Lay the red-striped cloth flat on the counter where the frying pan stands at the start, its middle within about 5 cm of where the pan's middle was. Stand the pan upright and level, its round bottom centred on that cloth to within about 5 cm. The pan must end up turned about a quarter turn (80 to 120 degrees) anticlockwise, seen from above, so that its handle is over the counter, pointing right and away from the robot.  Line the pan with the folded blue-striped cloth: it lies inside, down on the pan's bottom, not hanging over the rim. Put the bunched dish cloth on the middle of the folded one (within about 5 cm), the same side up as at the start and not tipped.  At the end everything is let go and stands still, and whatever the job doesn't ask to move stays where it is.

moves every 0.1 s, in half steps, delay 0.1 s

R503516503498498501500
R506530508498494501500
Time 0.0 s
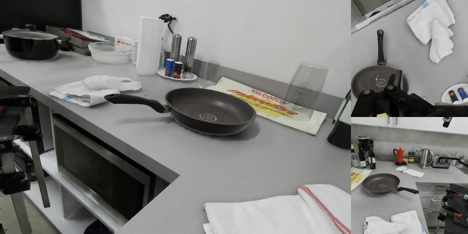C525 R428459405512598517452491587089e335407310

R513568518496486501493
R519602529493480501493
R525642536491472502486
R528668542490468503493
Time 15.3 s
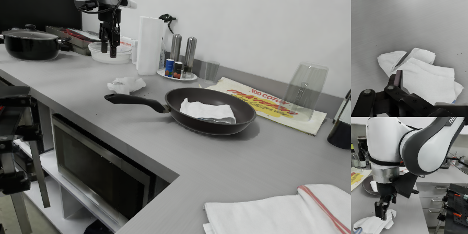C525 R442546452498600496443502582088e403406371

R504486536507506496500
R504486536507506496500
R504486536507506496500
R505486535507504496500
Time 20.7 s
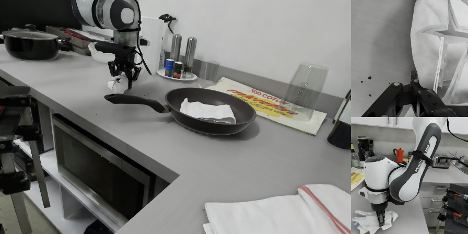C525 R456576457500600500405500531043e421428384

hold
hold
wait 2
R500476503
R500454503
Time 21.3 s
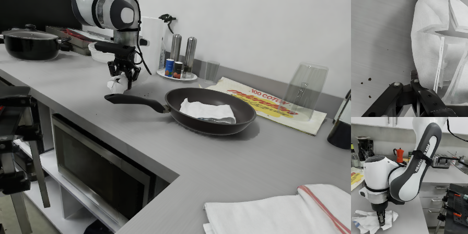C525 R456576457500600499405500531043e421427383

R501412502
R501374504
R525358489504512502490
R548354473504524502490
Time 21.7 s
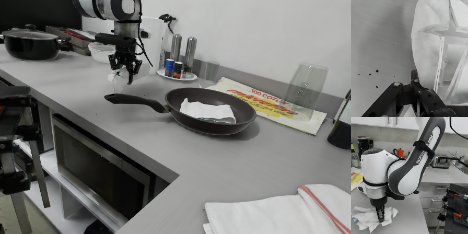C525 R457566457501600498405501531043e419423380

R592394441504544502490
R626434420504560502490
R650472408506574500490
R662494406506578500490
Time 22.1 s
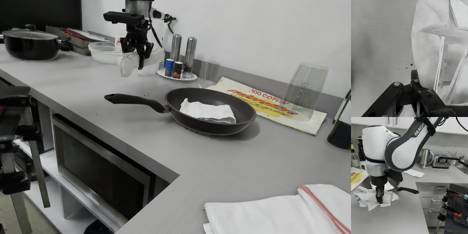C525 R470551448501600497414502550043e417414372

R665500414507580502490
R669500424507580502490
R672502431507582502490
R676506436506582500490
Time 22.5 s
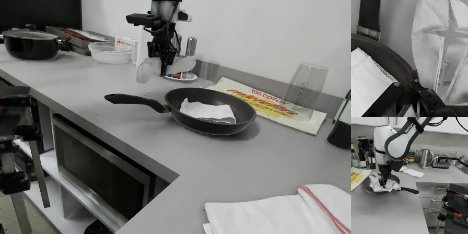C525 R494549430501600498440502580043e422415367

R671520443506580500490
R666530449504578502490
R639552472504558502490
R616570489504538502490
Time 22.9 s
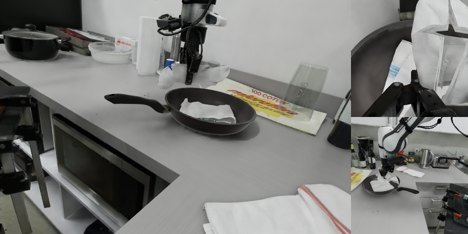C525 R517549416500600498475502597043e429421366

R589588509506522500490
R572598521506512500490
R557592525506508500490
R552582524506506500490
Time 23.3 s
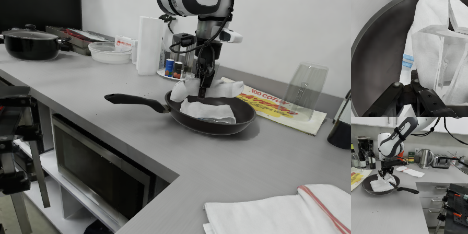C525 R527560414499600497486503599043e437432368

R543556524507504499540
R535534520507504499540
R528518518507504499540
R524510516507504499538
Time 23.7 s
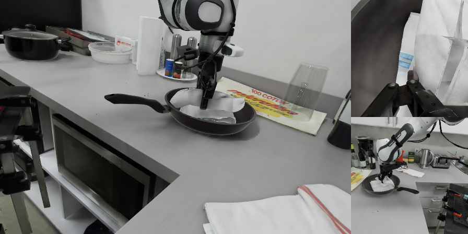C525 R530566415499600497486503599055e440439369

R519510513507504499530
R516512513506504500521
R512514508506502500513
R508514506
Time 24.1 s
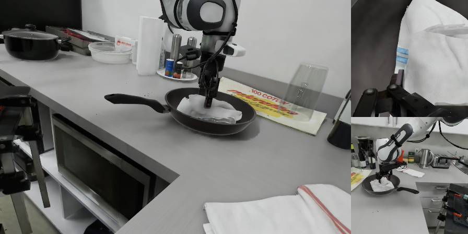C525 R532566416500600499488501599087e441440369

R504510505
R502504506
R501498504
R500496503
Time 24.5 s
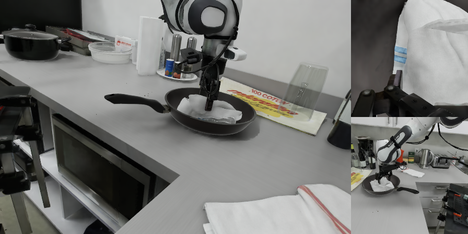C525 R533568416499600500489500599089e442442369

R498496501
hold
R497498497
R497498497
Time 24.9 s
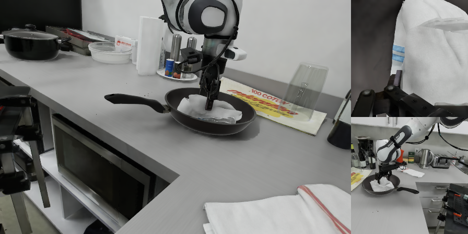C525 R533568417499600500488500599089e442442369

R497498497
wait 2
R497498500
R497478500
R497456500
R494418490
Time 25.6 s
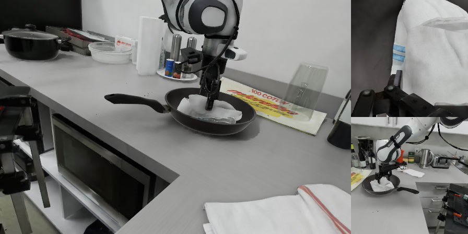C525 R533567417500600500488500599089e442441369

R488384479
R468402430516522500479
R448428385533544499479
R433470342546558498462
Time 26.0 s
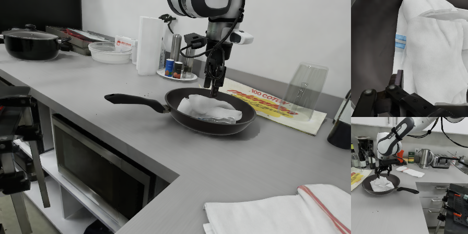C525 R535555415502600506493494600082e439433364

R422500317550562497471
R419508328544558497468
R424506353537550495477
R439496402525536495482
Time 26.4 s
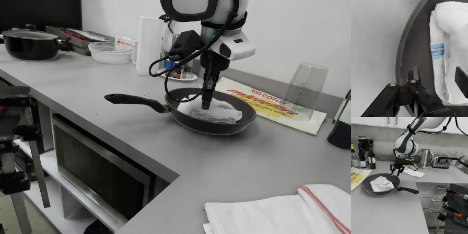C525 R528556390508595530523469592045e437421347

R456490441517524496491
R474484478509514498500
R487484497505508496500
R497484505
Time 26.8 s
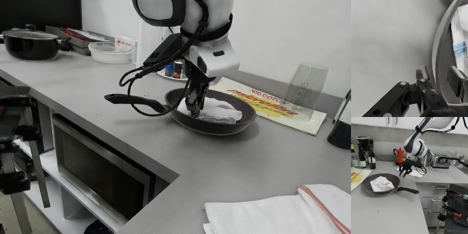C525 R521557379514592537535460585031e434417337

R501486507
R503486503
R503486500
R504488499
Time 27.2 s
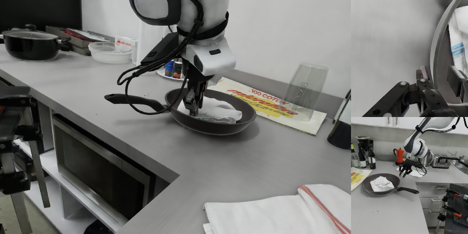C525 R521556380515591538535459585031e434416336

R502492499
hold
hold
hold
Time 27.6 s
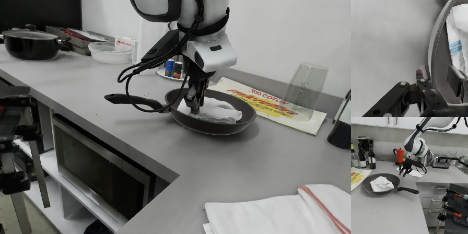C525 R521555380516591538535459584031e433415337

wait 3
R505522512
R510544521
R513570531
R519592539
R526598541
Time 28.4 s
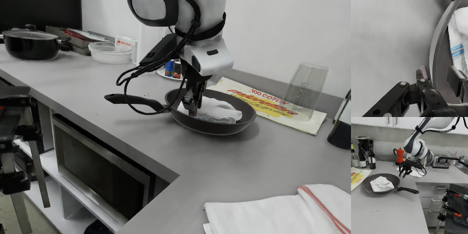C525 R520558382516591537535460584031e435417337

R532596541
R532580536
R532566528
R527546519500498500482
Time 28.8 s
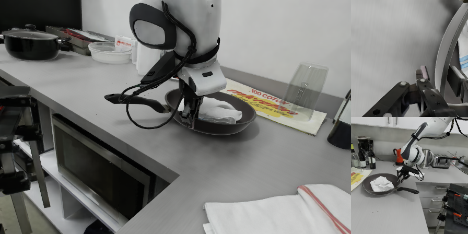C525 R522570387515592537536460584031e442425339

R524530514500498500482
R521518509500498500471
R517514504499498498481
R514510504500498500489
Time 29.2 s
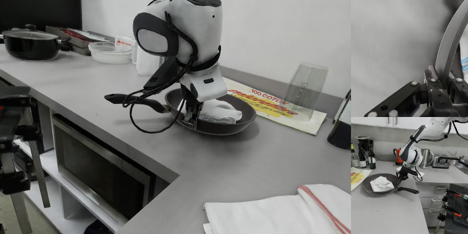C525 R523571388515591538536459584009e443428339

R513506503500498500494
R513500503500498500494
R513492503500498500494
R513492503
R513492503
R513492503
R513492503
R513492503
R511492504
R509494505
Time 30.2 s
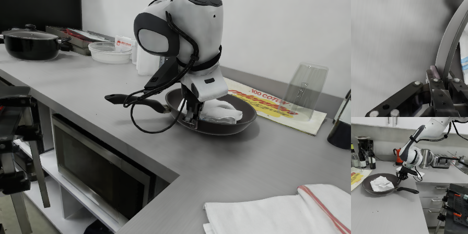C525 R524571388515591538536459584006e443428339

R507494505
R505494506
R502494506
R500496506
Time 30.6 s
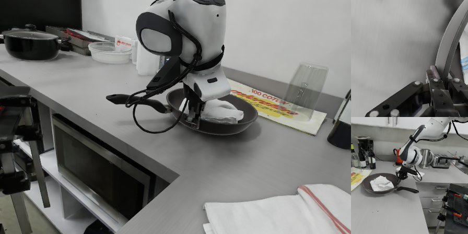C525 R525571388515591538535459584006e443428340

R498498504
R498498504
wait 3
R498482501
R498466501
R491442502500494500494
R486424502500486500494
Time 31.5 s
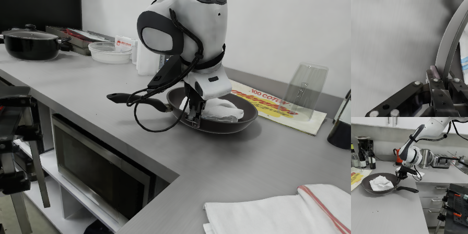C525 R525570388515591538534459585006e443427340

R474430506498462501494
R461446507498442501494
R451470510497426500494
R450488515497418500494
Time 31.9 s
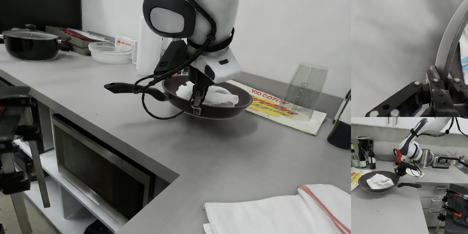C525 R523561392507591540518459589006e439423340

R455498533499416498494
R460500549502414499494
R463500568504414499494
R463504583506414500494
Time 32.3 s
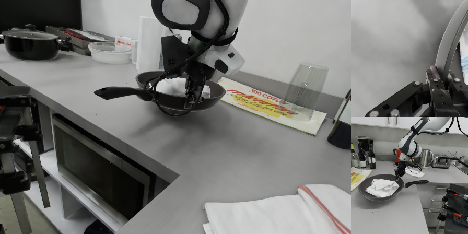C525 R514559397488592537475461589006e439422340

R460510599506414500494
R455514608506412500494
R448516619507412502494
R441516625507412502494
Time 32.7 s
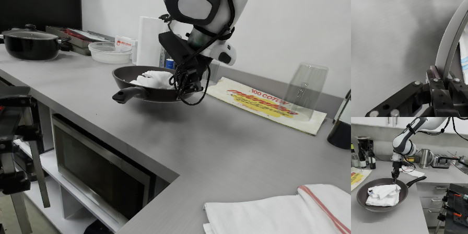C525 R508558409475592529444462573006e441425345

R430516632507414505494
R423518635507414505494
R414518637505416506494
R408518637505418506494
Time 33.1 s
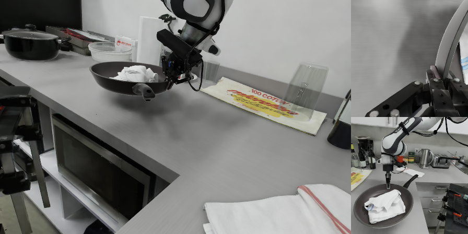C525 R497558427465592516418462543006e442430354

R406518628505424506494
R404518619505428506494
R414524600505438509494
R424528584505444509494
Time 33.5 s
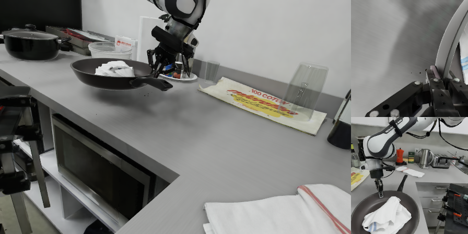C525 R483558446462593502408463510006e440436366

R448544556505462509494
R467556533505474509494
R485562513503486510494
R491560502502490509494
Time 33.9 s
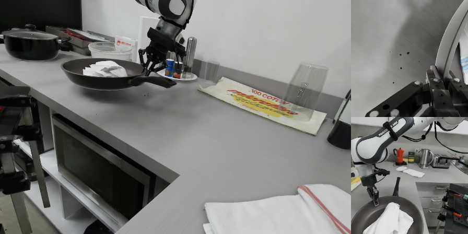C525 R475561456463593495408462493006e439440373

R494554500502494509494
R493548501504494507494
R491540502504494507494
R490536503502494506494
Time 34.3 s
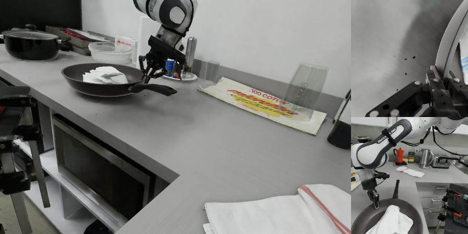C525 R475567455461592495408461492007e441445374

R490534503502494506494
R488534502504494505494
R487532503504494505494
R487528503504496505494
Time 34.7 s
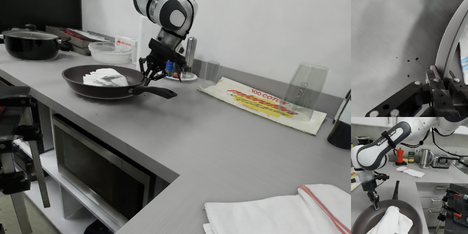C525 R476569455461592495408461492006e441446374

R490526503503496503521
R490522503503496503521
R490522503503496503519
R484526500501496504511
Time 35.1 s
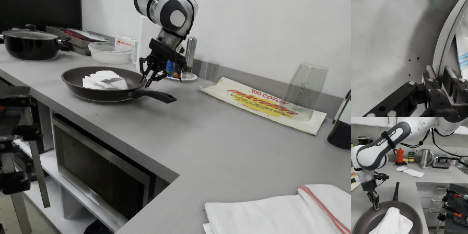C525 R476568456461592495408461492025e441447374

R483530499502496506500
R487528497
R493526495
R500518497
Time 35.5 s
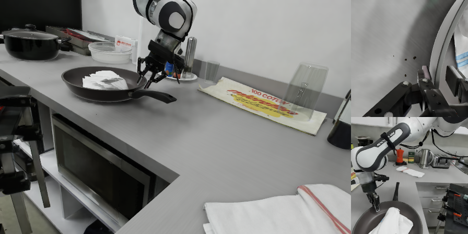C525 R474571456459591494410458490027e441448375

R504508502
R505500506
R506496508
R506498508
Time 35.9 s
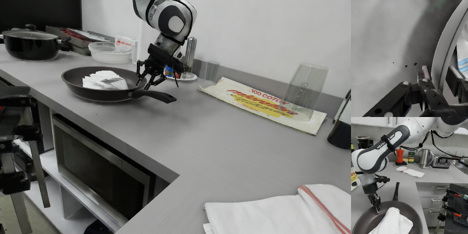C525 R473572455458591494410458490027e442449375

R504498505
hold
hold
hold
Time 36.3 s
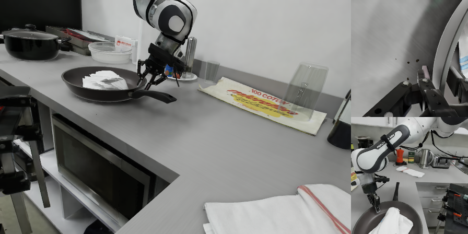C525 R474572456459591495410459490027e441449375

hold
R508480501500500494500
R517460501501500489500
R526416499501500473500
R529376494502500459500
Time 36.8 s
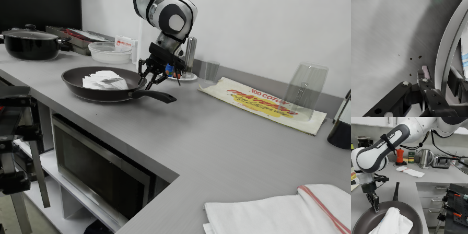C525 R476570457461592497409461489027e441447375

R541374443497512459500
R551384389489526462500
R564422337485538473500
R575454309487546482500
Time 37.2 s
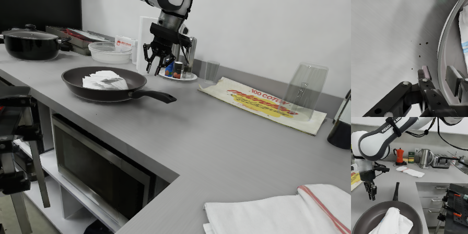C525 R485554455478597501403478494027e436433371

R577476302490552488500
R572484309492554491500
R565482323492554494500
R562478334493554495500
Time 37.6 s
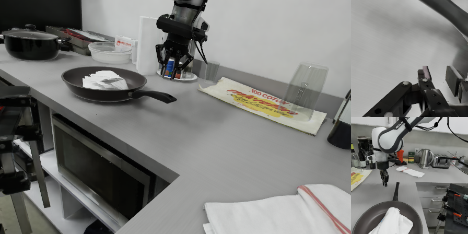C525 R500550427485599501403485519027e434422360

R562474341495554494500
R563474345495552494500
R566476345495552494505
R567478347495552494505
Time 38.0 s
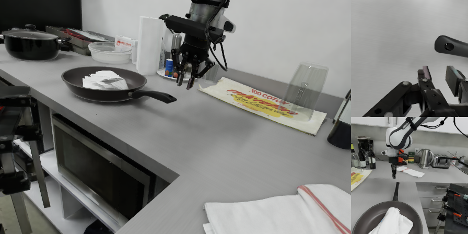C525 R514548402488599502411489543028e434419351

R569480348495554494505
R570482353496554495500
R574482355496554495500
R578480356496552495500
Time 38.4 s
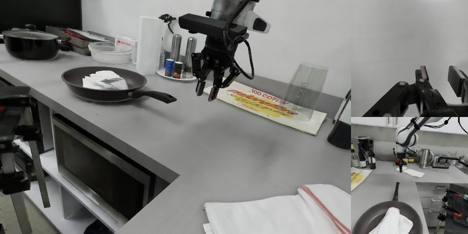C525 R526545377493600502424493565033e434417345

R582482358496552495500
R586488360497552497500
R587494361497552500500
R589500360497552500500
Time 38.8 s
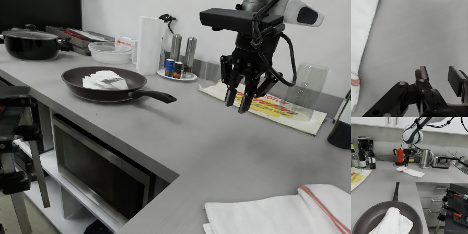C525 R541540350500600502446498584033e436419338

R581504375497548503500
R574506389498544504500
R554510424500534506500
R538512455500526506500
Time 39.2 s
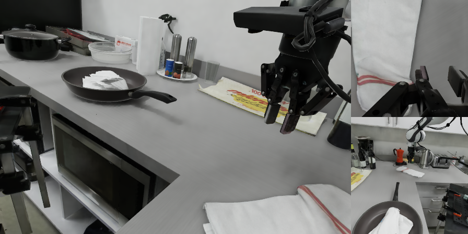C525 R552539331502600500463501593033e440424334

R522516479501518507500
R510516494501512507500
R503514500502508509500
R497514503502506509500
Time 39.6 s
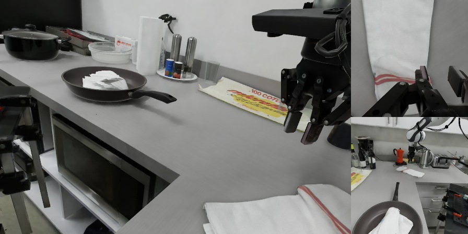C525 R556539326503600500470501595033e443427332

R493514504501506510500
R491514502501506510500
R490514503499506508500
R490514503501504507500
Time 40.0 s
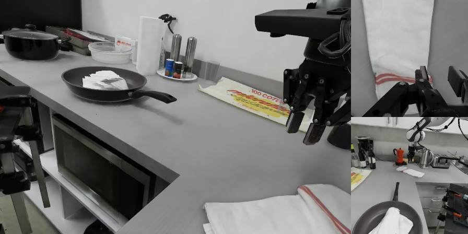C525 R557539326502600500471501596033e444428332

R493512504500504506500
R494508502
R497504503
hold
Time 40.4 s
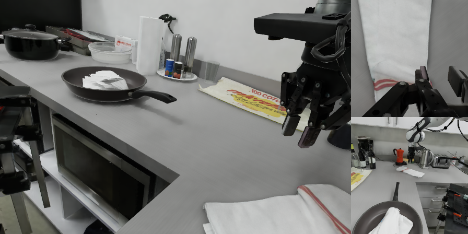C525 R556540326500600500473500596033e444429332

hold
R500498497
R499498496
hold
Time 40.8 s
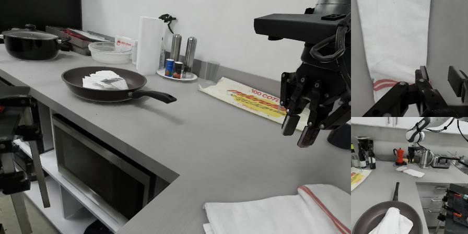C525 R556540327500600500473500596033e445430332

hold
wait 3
R500522503
R504544505
R509592508
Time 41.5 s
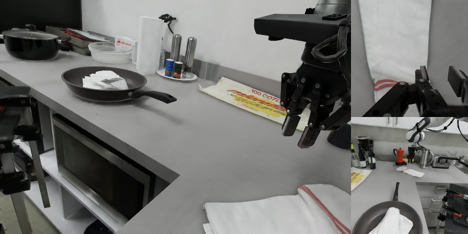C525 R555542326499600500473500596033e446431332

R516632510
R525648511
R530650508
R531626506
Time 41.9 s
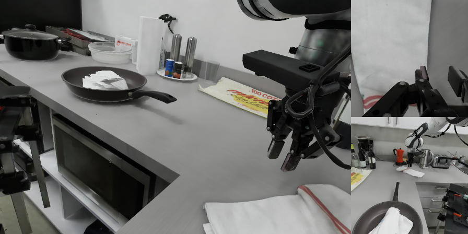C525 R554560328497600500473499596033e449439332

R532602504499500493500
R531578503499500493500
R527562501499500493500
R524540501499500493500
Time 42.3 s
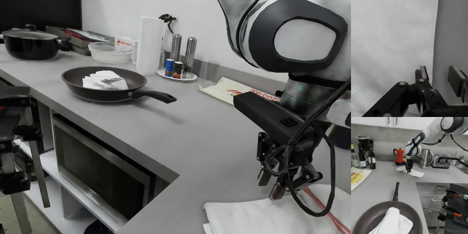C525 R555573328497600500473499596033e453448332

R521524500499500493500
R520512502499500493467
R518506500499500493467
R513506500499500496470
